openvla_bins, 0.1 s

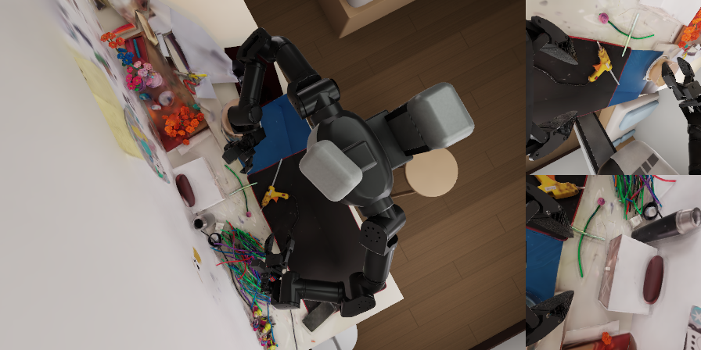R -135 -49 1352, -41 39 83, -64 -77 4, 92. L 81 248 1315, 18 -83 53, 76 -23 -61, 85. Camera 1484, 0 -5 -100

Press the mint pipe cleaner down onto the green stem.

done
